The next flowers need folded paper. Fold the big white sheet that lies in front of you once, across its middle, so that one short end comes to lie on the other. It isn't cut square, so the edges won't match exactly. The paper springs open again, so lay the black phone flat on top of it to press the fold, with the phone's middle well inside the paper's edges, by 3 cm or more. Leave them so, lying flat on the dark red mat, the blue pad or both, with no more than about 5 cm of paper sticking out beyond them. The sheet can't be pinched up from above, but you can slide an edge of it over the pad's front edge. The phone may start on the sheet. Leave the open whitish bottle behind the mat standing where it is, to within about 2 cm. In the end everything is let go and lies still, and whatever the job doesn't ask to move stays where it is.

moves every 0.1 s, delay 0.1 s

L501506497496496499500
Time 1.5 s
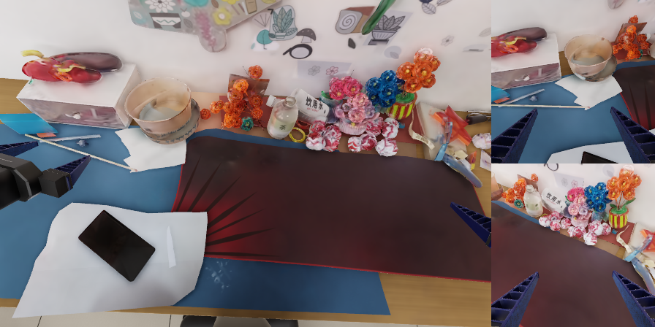C565 R604597284467558574591498541104e606540171 L422597298521558579597499475103e406571181

L502511494493491497500
L507517491488486495500
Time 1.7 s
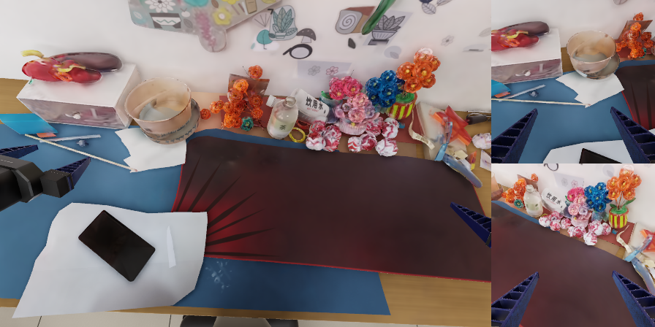C565 R604597284467558574591498541104e606540171 L422599297518561577598496481103e407572182

L508523488484481494500
L510522489484481494500
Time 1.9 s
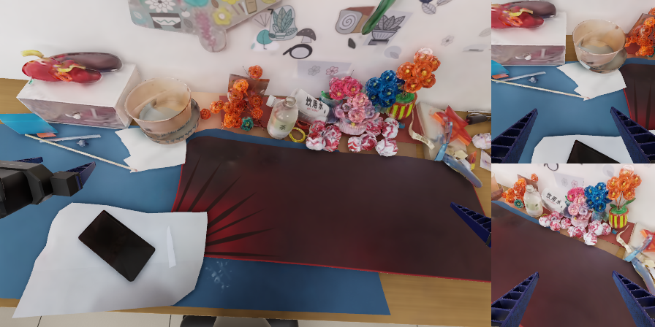C565 R604597284467558574591498541104e606540171 L422602295512567573599492490103e408574183

L511522488484481494500
L511521486484481494500
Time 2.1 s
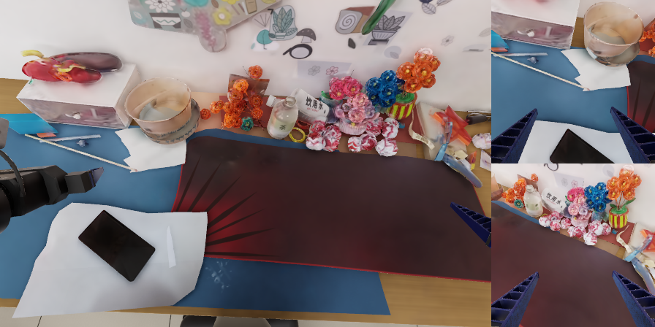C565 R604597284467558574591498541104e606540171 L423609291503577563598487512103e410579191

L512520484484481493500
L511520481484481494500
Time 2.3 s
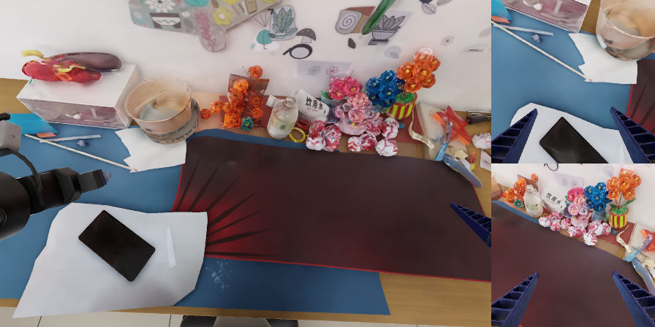C565 R604597284467558574591498541104e606540171 L425613288498584554595484528103e412582197

L512519478483481494500e496501525
L513517475483481493500e462478524
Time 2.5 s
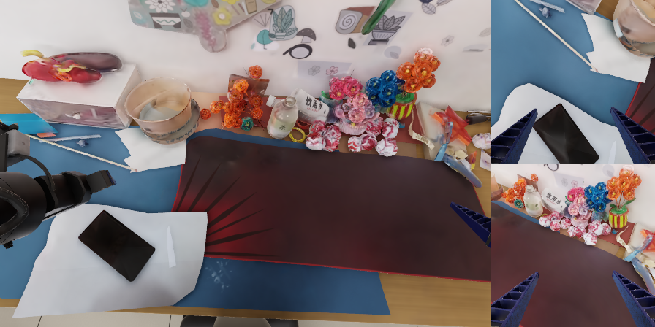C565 R604597284467558574591498541104e606540171 L428618283495591542588484545103e412584203

L511516474484482495500
L510515472484482496500
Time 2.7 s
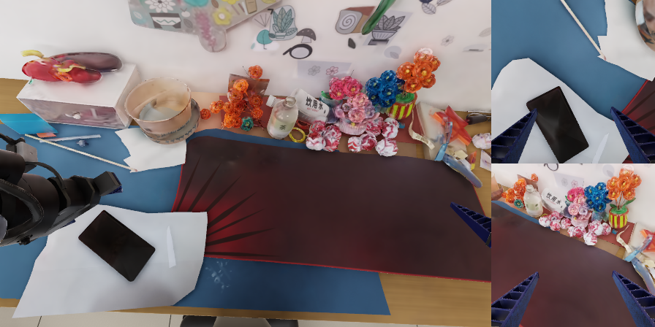C565 R604597284467558574591498541104e606540171 L431621278495595530579485560103e405579207

L512514471484482495500e475477521
L510513471484482495500e483482516
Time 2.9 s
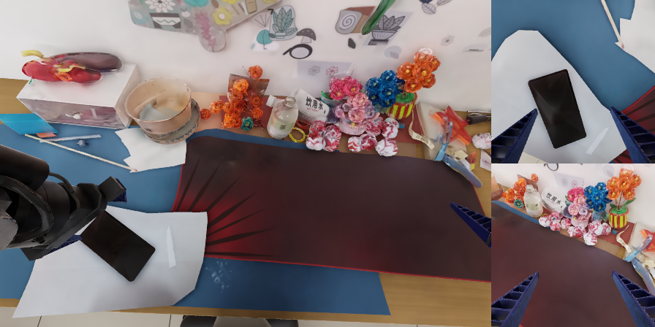C565 R604597284467558574591498541104e606540171 L434624271496598518569490572103e399574211

L511513471484482495500
L506508484491490497500
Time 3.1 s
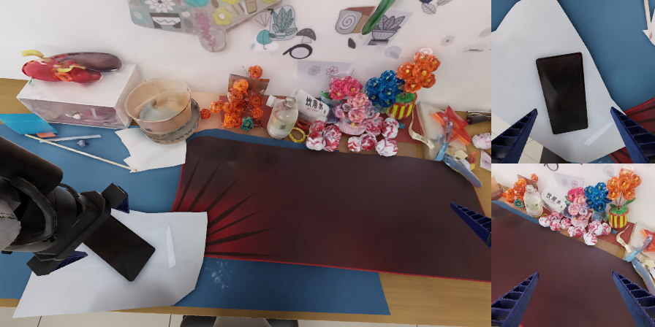C565 R604597284467558574591498541104e606540171 L435626266498600508560495579103e396571214

L502503496497498499500e498497503
Le496496503
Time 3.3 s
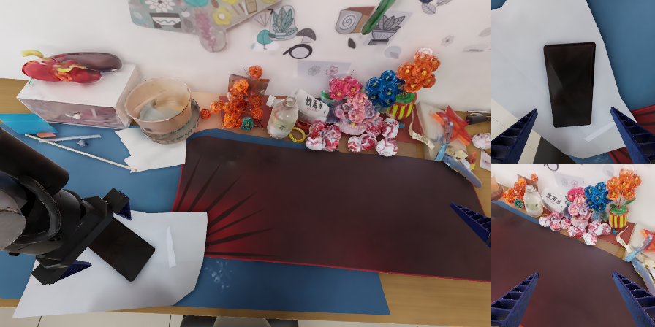C565 R604597284467558574591498541104e606540171 L437628263500600501553499585103e397572214

hold
hold
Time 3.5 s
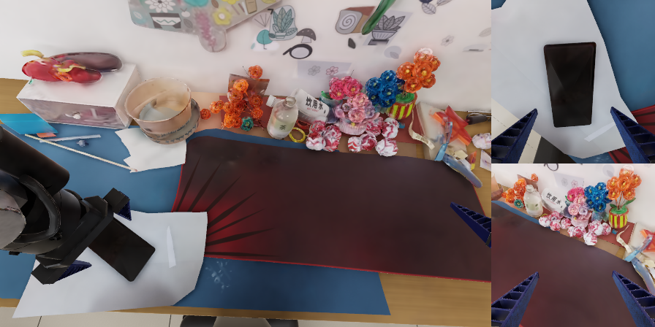C565 R604597284467558574591498541104e606540171 L437628262500600500553500585103e396571215

hold
L498513500500500500492
L496526500500500500492
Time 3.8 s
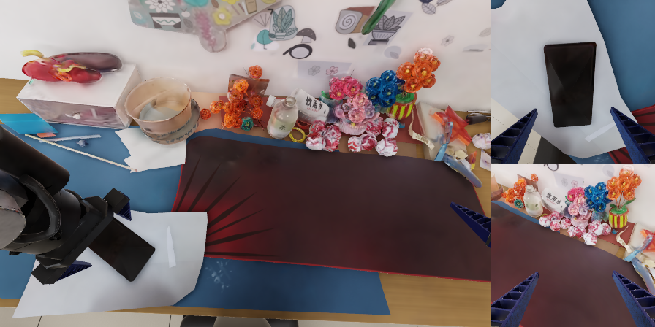C565 R604597284467558574591498541104e606540171 L437629263500600500553499585102e396571214

L497524496499500500495e492491497
L499515497e489487503
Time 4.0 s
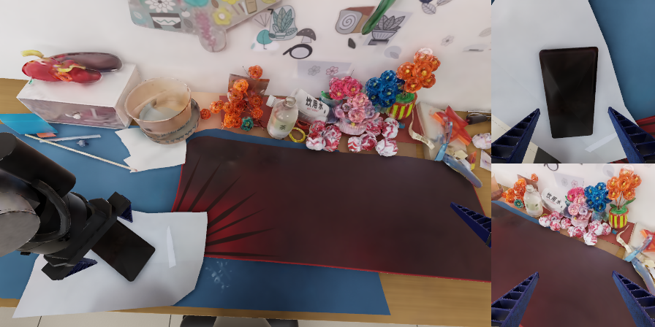C565 R604597284467558574591498541104e606540171 L436635263501600501553499585096e396571213

L498509499
L500508499
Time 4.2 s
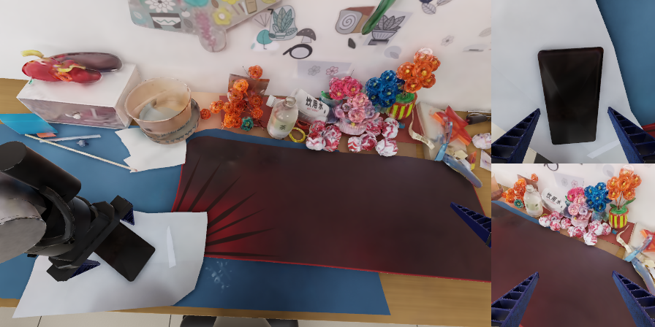C565 R604597284467558574591498541104e606540171 L436637263501600500553499585096e394568214

L499506500e493491506
L500505499e491488507
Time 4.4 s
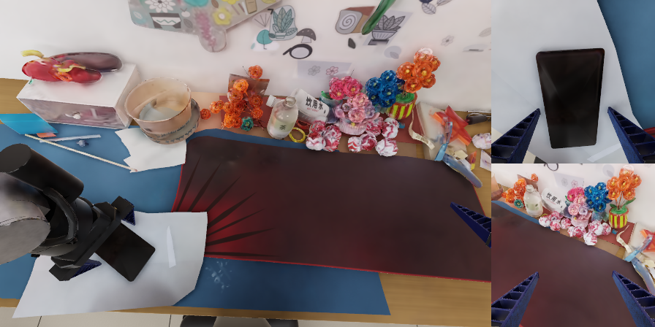C565 R604597284467558574591498541104e606540171 L436638263501600500553499585096e393568214

L499503499
L499502499
